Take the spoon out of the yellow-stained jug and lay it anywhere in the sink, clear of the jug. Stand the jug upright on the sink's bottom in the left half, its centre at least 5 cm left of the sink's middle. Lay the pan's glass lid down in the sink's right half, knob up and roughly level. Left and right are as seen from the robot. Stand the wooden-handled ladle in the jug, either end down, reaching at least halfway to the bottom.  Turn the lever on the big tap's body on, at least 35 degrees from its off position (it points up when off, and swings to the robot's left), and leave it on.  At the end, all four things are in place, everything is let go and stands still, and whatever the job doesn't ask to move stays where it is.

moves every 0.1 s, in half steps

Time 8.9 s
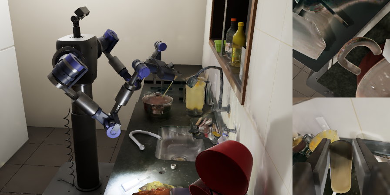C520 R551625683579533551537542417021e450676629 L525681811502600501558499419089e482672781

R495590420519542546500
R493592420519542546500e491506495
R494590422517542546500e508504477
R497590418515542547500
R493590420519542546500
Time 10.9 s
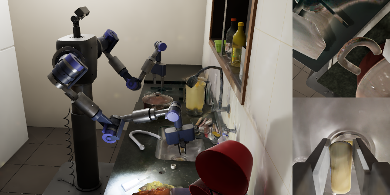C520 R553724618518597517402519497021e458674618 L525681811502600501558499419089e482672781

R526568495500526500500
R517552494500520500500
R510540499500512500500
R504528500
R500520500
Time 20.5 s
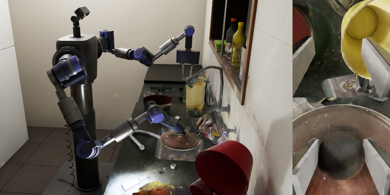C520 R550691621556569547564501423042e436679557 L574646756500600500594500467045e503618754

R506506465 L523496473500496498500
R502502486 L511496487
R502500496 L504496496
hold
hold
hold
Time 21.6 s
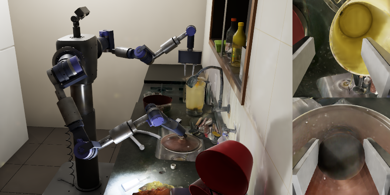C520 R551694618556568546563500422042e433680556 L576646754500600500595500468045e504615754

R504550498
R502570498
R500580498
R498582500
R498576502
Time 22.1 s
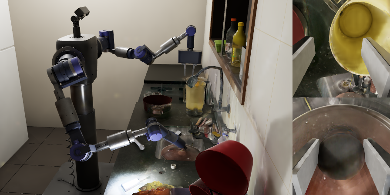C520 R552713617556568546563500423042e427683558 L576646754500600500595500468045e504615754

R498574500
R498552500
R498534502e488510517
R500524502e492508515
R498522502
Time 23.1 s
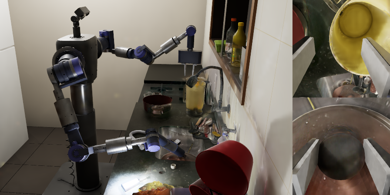C520 R552724618556568547563501423046e423685562 L576646754501600500595499468045e503617754

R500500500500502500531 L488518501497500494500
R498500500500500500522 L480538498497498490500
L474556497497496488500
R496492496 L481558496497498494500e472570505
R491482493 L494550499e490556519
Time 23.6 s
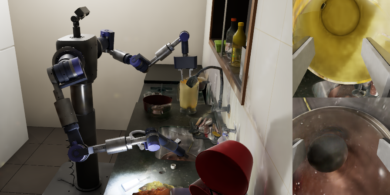C520 R552722618557568547563500422073e423685561 L572656753508600498595491469045e496630751

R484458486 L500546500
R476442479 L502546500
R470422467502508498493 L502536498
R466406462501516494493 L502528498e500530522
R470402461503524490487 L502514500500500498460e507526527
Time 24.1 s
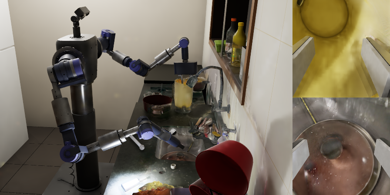C520 R545702610563565543556500417063e418683554 L572666752509600497595491469036e495637754

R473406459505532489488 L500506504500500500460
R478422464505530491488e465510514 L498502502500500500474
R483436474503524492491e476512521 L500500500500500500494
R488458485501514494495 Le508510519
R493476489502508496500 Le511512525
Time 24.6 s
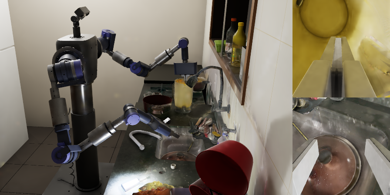C520 R540684603576558530537500407047e411684556 L572666753509600497595491469000e496639757

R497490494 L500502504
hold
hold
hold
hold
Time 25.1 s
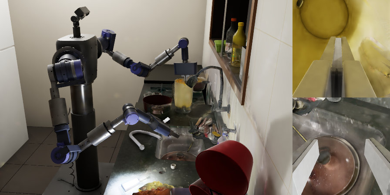C520 R540684603576558529536500407046e410685556 L572666753509600497595491469000e497640758

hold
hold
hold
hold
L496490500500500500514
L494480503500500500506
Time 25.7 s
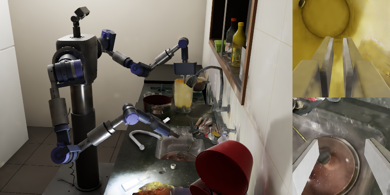C520 R540684603576558529536500407046e410685556 L572665753508600498595492469006e497639759

L490458505
L485438508500498498505e520484514
L466430518498498496524e514492517
L449432530498500498519
L443462530500500498517
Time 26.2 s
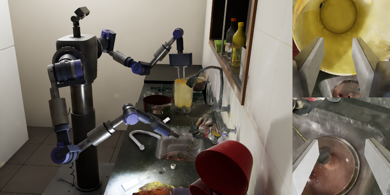C520 R540684603576558529536500407046e410685556 L563650758510599496595489471031e499637760

Re500500500 L468490516500500498513e492512499
Re500500500 L492500503e495500492
Re500500500 Le495492487
L473496513
Re500500500 L473496513500500500505e489506491
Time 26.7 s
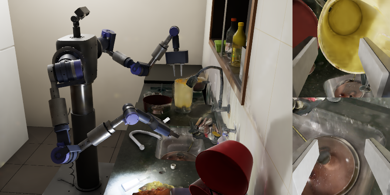C520 R540684603576558529536500407046e410685556 L558648761511599496595489471041e498638759

L485500508500500500505
Re500500500 L490500503e495502494
L489498507
L490498505
hold
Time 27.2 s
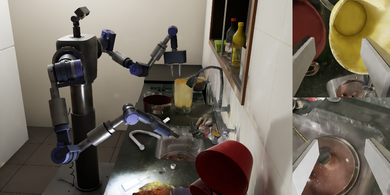C520 R540684603576558529536500407046e410685556 L555648763510599496595489471044e496639758

hold
hold
L496510500
L490518503
L487534505502500504500
L485548506
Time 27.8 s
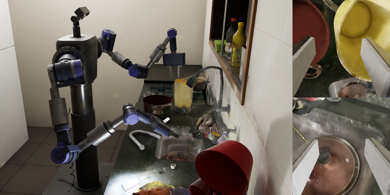C520 R540684603576558529536500407046e410685556 L553653764509600497595490471044e494643758

L490548503
L498542500
L502540498e493532525
L502540498e495534531
L502532502
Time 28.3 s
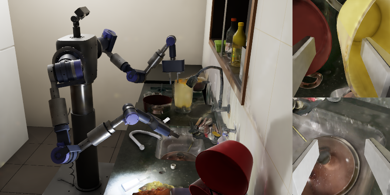C520 R540684603576558529536500407046e410685556 L552665763509600497595491470044e490652762

L500526502
L500514500500500500460
L500504500500500502460e503504510
L500500500500500500474e505502510
L500500502500500500491
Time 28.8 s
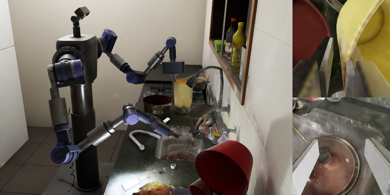C520 R540684603576558529536500407046e410685556 L552667763508600497595491470009e489654763

L500500500500500500491
L500500500500500500491
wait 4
L502488500500500496491
L506474497497500492491
L511450489495500489491
L518424480494500483491e525474503
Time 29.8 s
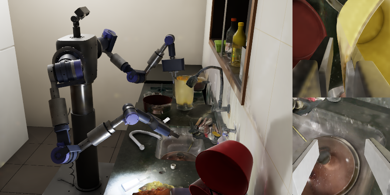C520 R540684603576558529536500407046e410685556 L553659761515599495594485471009e490651762

L510440441495498487491e511474487
L500464407497496494491
L492484390498498500491
L490494386498496504491
L484500389501496506491e506484495
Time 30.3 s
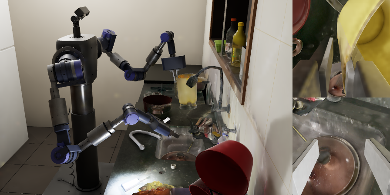C520 R540684603576558529536500407046e410685556 L553653736517598494595482476009e490644755

L482502391500496504491
L476502392502496504491
L472502392502496504491
L468504393502498504491
L464504395500496504491
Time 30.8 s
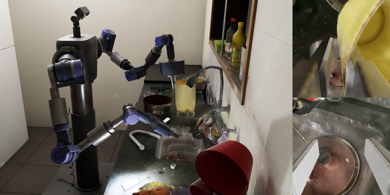C520 R540684603576558529536500407046e410685556 L546654707513599496597486482009e493637753

L461504398502496504491
L459506398502496504491
L459506400502496504491
L459504400502498504491
L462506408502498504491
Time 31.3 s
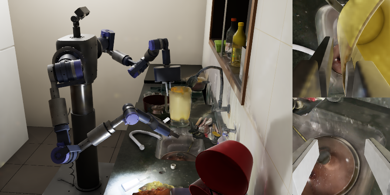C520 R540684603576558529536500407046e410685556 L535656679509600498599491486009e496621749

L465504417502496502491
L478500444
L488496467
L494498485
hold
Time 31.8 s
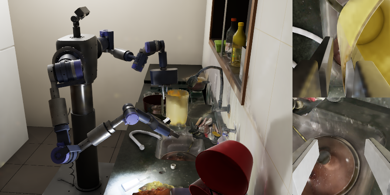C520 R540684603576558529536500407046e410685556 L530657667509600499599491487009e496607746

hold
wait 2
L500512504502498502491
L503526506502498504491
L503546506502498504491
L503564508
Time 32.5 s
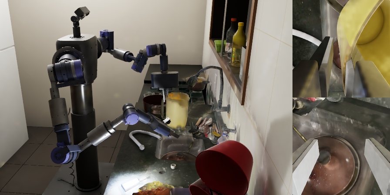C520 R540684603576558529536500407046e410685556 L530663668507600500599493488009e496609746

L501572506
L498574502e497534506
L498574500e496530504
L500572502
L498566502
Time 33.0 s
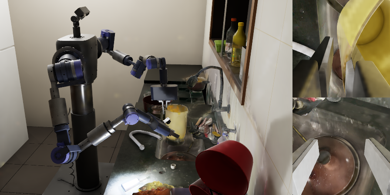C520 R540684603576558529536500407046e410685556 L529683668506600500599494488009e495620748

L498562502
L500546502
L500530502
L498522500e495502494
L498520500
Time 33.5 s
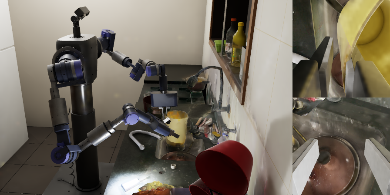C520 R540684603576558529536500407046e410685556 L530692668507600500599493487009e494624749

L500512502
hold
Le497492494
Le497492494
Le495494492
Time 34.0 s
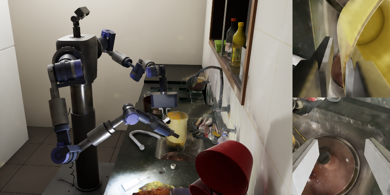C520 R540684603576558529536500407046e410685556 L530693668507600500599493487009e494624749

Le495494492
L500504500e495494492
L500506500e495494494
L500504500502500500523
L500502500502500500523
L500500498500502500511
hold
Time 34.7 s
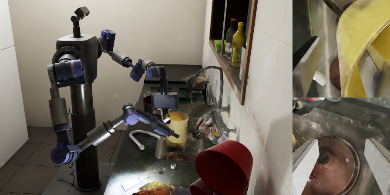C520 R540684603576558529536500407046e410685556 L531694669507600501599493488032e494624749

hold
hold
L498482500
L498466498
L498436498
L496412498
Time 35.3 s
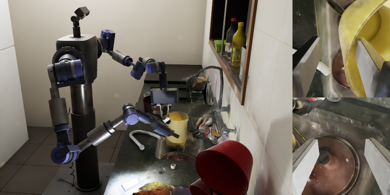C520 R540684603576558529536500407046e410685556 L529685669507600502599493487032e496621750

L528418521496504496500
L561432544491508493500
L587464563489512489500
L603490573489514489500
L605508577489514489500
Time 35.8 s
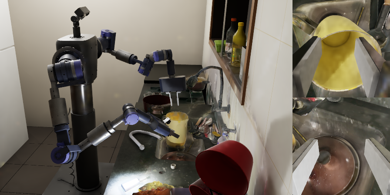C520 R540684603576558529536500407046e410685556 L548672682514599491596484477032e508620767

L607514579489514489500
L603528577489512489500e521550584
L601540575489512489500e511556579
L592556570489512491500
L588564567489510491500
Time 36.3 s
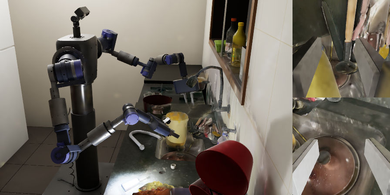C520 R540684603576558529536500407046e410685556 L575682701522595478590471467032e513631788

L577562558491508493500
L566556549493508495500
L544538535496506496500
L524522521498502496500e493520511
L511510509e494514501
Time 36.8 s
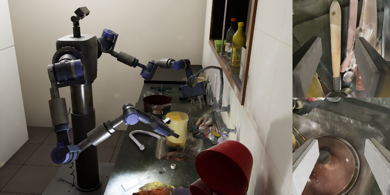C520 R540684603576558529536500407046e410685556 L588693712526593473587466464032e513637798

L502504502
hold
hold
L502514496
L503528494498502500500
L507548489
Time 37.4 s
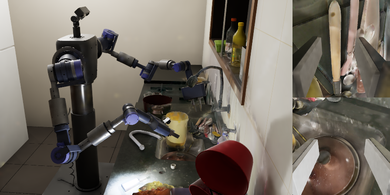C520 R540684603576558529536500407046e410685556 L590697711526592472586465464032e512639797

L511564487498502502500
L506552485
L507538489
L505528491
L503520494
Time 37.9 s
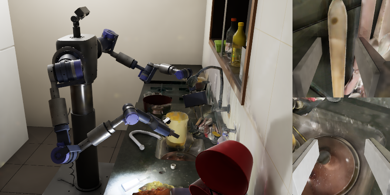C520 R540684603576558529536500407046e410685556 L592708708525592471586465464032e510641792

L504512496500500500468
L500500500500500500468
L500500500500500500482
L503512512502498502483
L502502502500500500483
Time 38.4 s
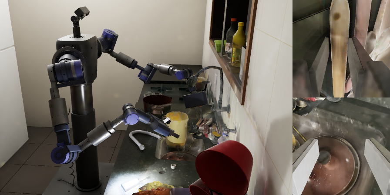C520 R540684603576558529536500407046e410685556 L592708706525592470586465463018e510641791

hold
hold
hold
hold
hold
L502490502
